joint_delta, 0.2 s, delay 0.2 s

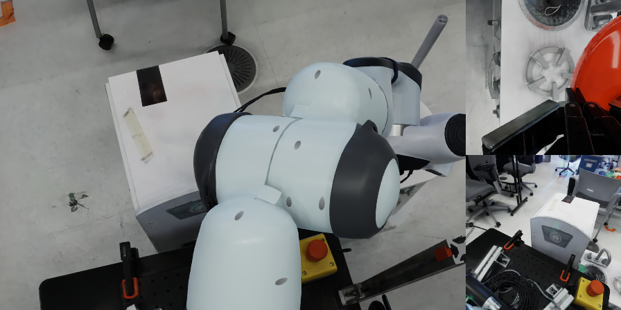R joints -15 54 -30 -104 79 142 -23, 483 -419 -141, 34 8 -94, 92 18 35, 3. Camera 101 -22 910, 38 -7 -92, -19 -98 0

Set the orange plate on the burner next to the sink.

R460601543574597554507497
